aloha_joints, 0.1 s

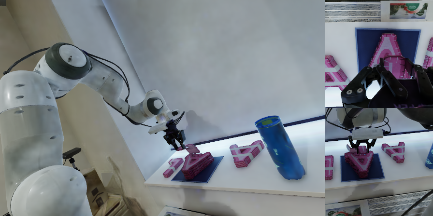R joints 14 14 5 -121 -2 136 12, 544 183 163, -1 0 -100, -11 99 0, 49. Camera 39 -464 421, 63 78 -2, 69 -57 -45
[0.241, 0.248, 0.085, -2.119, -0.031, 2.375, 0.208, 0.56]

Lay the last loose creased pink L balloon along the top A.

[0.248, 0.252, 0.083, -2.213, -0.038, 2.479, 0.223, 0.09]
